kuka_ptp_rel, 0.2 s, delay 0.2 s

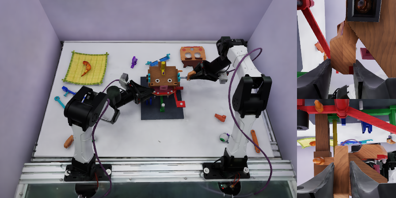R joints 0 122 111 -79 -33 90, 413 -179 145, -3 55 -83, -100 -1 3, 16. L joints -23 114 35 78 36 -90, 344 24 119, 53 -85 -3, 4 -1 100, 27. Camera -164 54 954, 49 -2 -87, -2 -100 1

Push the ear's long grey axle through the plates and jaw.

R: PTP_REL {A1 0.10, A2 -0.10, A3 -0.13, A4 0.09, A5 -0.01, A6 0.07}
R: GRIP(0.0)
L: PTP_REL {A1 0.10, A2 0.15, A3 0.26, A4 -0.03, A5 0.35, A6 -0.09}
L: GRIP(0.0)
